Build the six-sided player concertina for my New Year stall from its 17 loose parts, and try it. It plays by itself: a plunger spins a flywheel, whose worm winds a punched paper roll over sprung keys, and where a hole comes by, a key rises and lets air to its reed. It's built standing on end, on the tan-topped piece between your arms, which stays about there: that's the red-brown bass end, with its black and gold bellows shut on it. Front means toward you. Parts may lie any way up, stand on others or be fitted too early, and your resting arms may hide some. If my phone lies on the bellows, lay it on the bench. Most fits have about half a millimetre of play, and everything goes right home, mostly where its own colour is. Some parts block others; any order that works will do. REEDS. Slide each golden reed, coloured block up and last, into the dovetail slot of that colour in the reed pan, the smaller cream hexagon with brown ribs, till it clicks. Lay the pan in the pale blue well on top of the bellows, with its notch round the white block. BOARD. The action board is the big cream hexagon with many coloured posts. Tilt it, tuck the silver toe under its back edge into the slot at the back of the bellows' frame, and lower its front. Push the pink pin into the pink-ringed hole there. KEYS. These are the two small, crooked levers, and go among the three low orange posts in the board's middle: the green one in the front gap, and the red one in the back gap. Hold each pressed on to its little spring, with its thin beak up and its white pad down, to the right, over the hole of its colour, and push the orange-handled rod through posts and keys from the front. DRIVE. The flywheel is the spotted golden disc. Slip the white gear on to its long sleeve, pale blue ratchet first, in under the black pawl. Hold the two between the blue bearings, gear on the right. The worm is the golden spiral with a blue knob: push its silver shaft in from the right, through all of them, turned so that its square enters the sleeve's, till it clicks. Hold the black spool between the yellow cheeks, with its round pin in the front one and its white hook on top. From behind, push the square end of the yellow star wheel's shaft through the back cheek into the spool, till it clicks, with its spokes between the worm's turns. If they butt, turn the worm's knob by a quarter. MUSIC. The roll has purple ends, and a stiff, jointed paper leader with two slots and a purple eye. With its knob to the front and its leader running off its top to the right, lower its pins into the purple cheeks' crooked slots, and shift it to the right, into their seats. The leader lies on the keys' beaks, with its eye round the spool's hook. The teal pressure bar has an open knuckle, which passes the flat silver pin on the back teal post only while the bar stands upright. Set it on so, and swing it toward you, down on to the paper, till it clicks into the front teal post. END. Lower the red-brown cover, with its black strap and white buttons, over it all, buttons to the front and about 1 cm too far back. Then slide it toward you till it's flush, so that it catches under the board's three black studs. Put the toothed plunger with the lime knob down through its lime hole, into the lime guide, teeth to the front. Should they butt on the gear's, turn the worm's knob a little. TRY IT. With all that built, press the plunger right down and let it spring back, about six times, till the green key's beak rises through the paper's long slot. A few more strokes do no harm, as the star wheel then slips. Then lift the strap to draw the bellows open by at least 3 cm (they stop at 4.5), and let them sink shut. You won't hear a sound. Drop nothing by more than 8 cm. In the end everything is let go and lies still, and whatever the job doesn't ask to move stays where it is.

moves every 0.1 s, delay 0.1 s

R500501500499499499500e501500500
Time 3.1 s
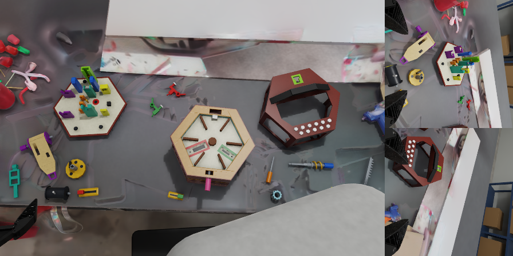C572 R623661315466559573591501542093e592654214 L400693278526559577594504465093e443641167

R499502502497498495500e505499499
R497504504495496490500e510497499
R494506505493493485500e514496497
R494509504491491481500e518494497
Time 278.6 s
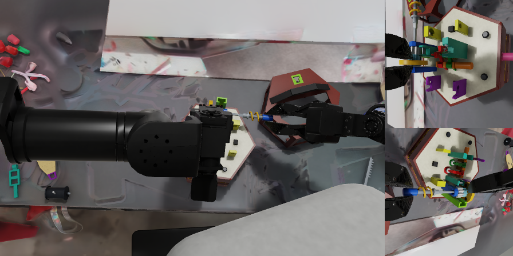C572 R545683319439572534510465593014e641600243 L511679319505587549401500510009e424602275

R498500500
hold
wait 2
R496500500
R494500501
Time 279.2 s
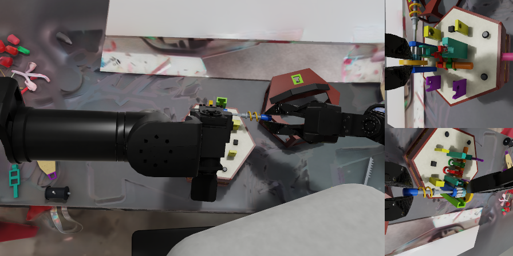C572 R544683319439572534510465593014e641601243 L511679319505587549401500510009e424602275

R492499501
R493499501
R494499501
R495500500
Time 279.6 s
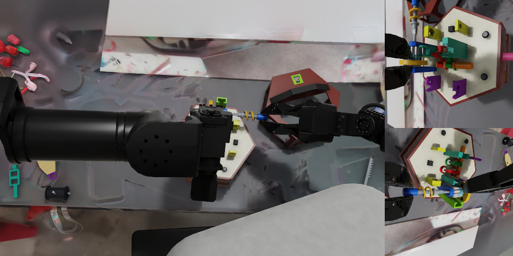C572 R541682319439572534510465593014e640602244 L511679319505587549401500510009e424602275

R495500500
R495500500
R495500500
R496500500
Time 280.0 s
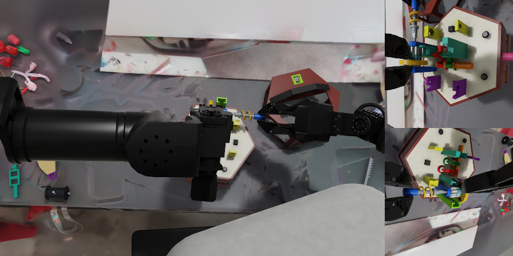C572 R540682319439572534510465593014e640603245 L511679319505587549401500510009e424602275

R496500500
R495500500
R494500500
R495500500
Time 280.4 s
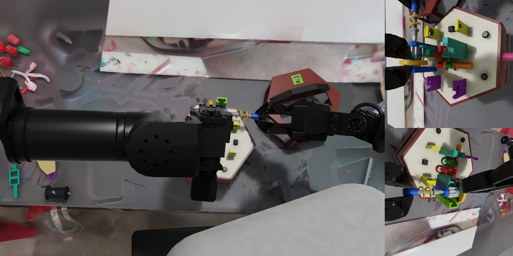C572 R538683320439572534510465593014e639603246 L511679319505587549401500510009e424602275

R495500500
R496500500
R497500500
hold
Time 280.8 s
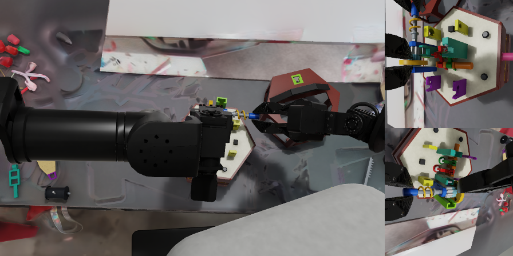C572 R537683320439572534510465593014e638604247 L511679319505587549401500510009e424602275

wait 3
R498500500
R496500500
R497500500
R497500500
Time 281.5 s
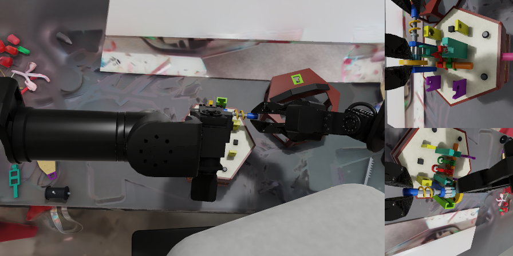C572 R536683320439572534510465593014e638605248 L511679319505587549401500510009e424602275

R496500500
R496500500
R496500500
R496500501
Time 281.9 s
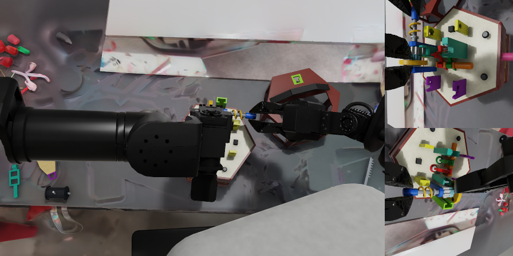C572 R535683320439572534510465593014e637605248 L511679319505587549401500510009e424603275

R496499500
R497499500
R498499500
R498499500
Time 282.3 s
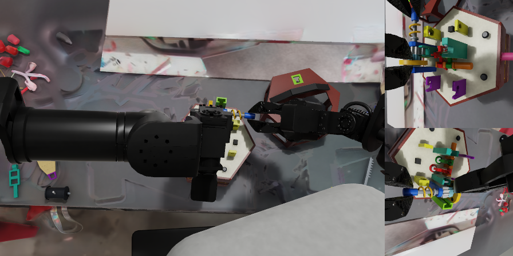C572 R534683320440572534510465593014e637606249 L511679319505587549401500510009e424603275

R498499500
R498499500
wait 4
L500500500499500500514
L500500500499500500508
L500500500500500500506
L499502498
L499502498
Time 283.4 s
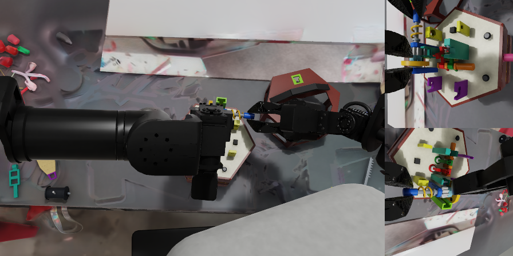C572 R534683320439572534510465593014e637606249 L511679320506587549401501510016e423602275

L499501499
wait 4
L496486492499499500500
L493471484
L483475493500493498500
L471489503499488497500
L466498506498487497500
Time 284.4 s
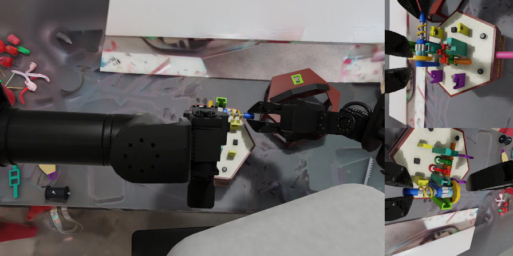C572 R534682320439572534510465593014e637606249 L505672316503588548400501504016e419600273

L466499506498488497500
L465499506497487498500
L467499506497487498500
L467499506498487498500
